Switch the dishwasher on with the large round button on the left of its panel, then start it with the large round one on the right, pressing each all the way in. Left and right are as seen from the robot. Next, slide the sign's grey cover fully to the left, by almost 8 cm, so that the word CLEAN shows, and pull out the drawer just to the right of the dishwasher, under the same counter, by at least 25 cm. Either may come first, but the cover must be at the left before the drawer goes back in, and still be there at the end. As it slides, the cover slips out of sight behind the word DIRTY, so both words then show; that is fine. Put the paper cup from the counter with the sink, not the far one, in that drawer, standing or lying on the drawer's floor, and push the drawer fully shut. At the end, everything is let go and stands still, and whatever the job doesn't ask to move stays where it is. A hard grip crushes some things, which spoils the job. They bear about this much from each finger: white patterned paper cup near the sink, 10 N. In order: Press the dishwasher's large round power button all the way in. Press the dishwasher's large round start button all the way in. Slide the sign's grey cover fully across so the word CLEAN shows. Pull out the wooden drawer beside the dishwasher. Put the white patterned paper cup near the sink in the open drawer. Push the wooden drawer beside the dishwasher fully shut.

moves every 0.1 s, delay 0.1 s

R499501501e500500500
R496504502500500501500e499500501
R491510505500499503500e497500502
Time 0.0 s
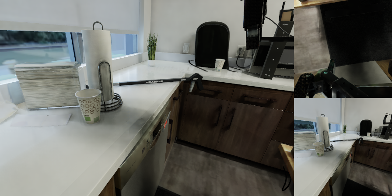C523 R563505334525597498442513419085e658434294

R484516508501499505500e495499504
R478523511501498506500e493499505
R474530513501498507500e491499507
R471535515501497509500e489499508
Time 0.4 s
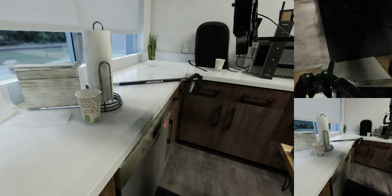C523 R559509336521598499442512419085e656434294

R468539517501497510500e488499509
R467542519501496511500e487499510
R465545520502496512500e486499511
R465547520502496513500e485499512
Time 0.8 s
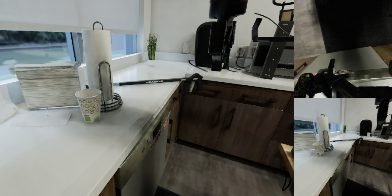C523 R549520341511599502443508418085e652433297

R465548519503496514500e484500512
R466549518503496515500e484500513
R468548517504495515500e483501513
R471548516504495516500e482501513
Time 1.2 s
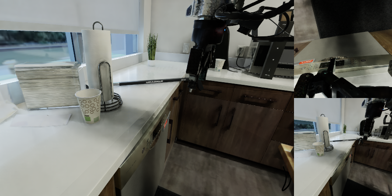C523 R537535347497600505445503417085e646433301

R474546515505495516500e482502513
R477544514505496516500e481503513
R481542513505496516500e480503513
R485539512506496515500e480504513
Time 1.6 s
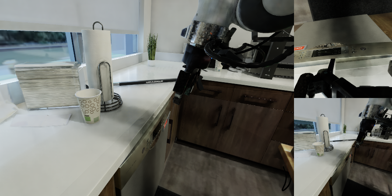C523 R529549352481598510448498415085e640434305

R489535511507497515500e480504513
R493531510507497515500e480505512
R497528509508497515500e481505512
R501524508508497514500e481506511
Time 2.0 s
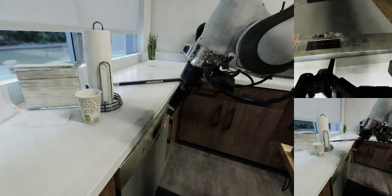C523 R525559356465593516450496413085e634435309

R504520507508497513500e482506511
R507516506509497512500e482506510
R509513505509497511500e483506509
R511510504509498510500e484506508
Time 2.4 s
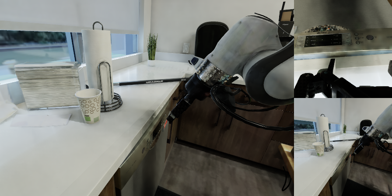C523 R525566358453586521453496412085e628437312

R512507503508498510500e486506507
R513504503507498509500e487506507
R513502502507498508500e489505506
R512501501506499506500e490504504
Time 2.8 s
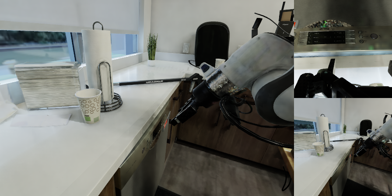C523 R528568359444579527454498411085e623439314

R509500499505499505500e492504503
R507499499505499504500e494503502
R506498500504499503500e496502501
R504498500503499502500e498501500
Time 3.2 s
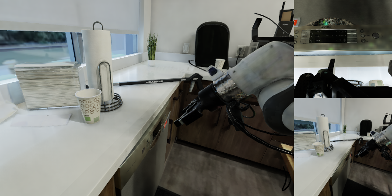C523 R531569359440575529455499411085e621440316

R503498500
R502498501
R502498501
R502498501
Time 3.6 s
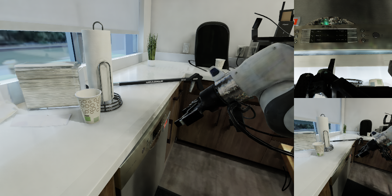C523 R531569359439574530455499411085e620440316

R502499500
R502500500
hold
hold
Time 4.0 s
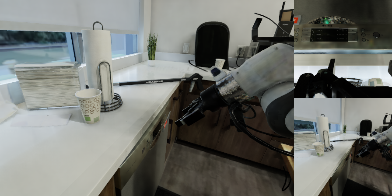C523 R532569359439573530456500410085e620440316

hold
hold
hold
R494507498500500500460
R488515496500500500460
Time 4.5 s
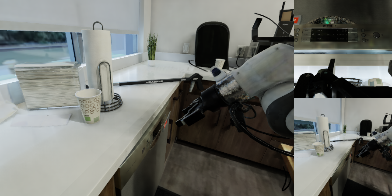C523 R532569359439573530456500410084e619441316

R477528492500500501460
R467539489501500501460
R457550487501500502460
R451557485501500502460
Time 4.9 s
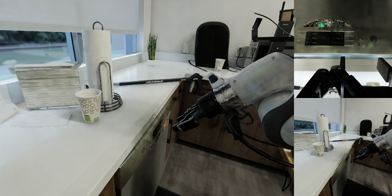C523 R528575356439573531456500410050e612445317

R448560485500500502460
R448560486500501502464
R451553492500501502473
R454546497500501503482
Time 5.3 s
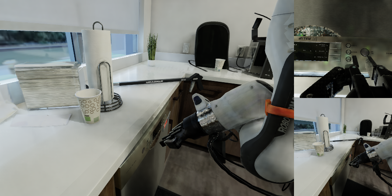C523 R517590351438572531456501410013e594458318

R460535504500501503491
R466527508
R475517508
R482509506
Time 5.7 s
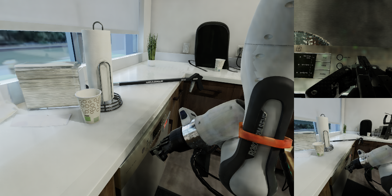C523 R508601350437571531456501410000e585469318

R488503504
R492500503
R493500502
R495500502
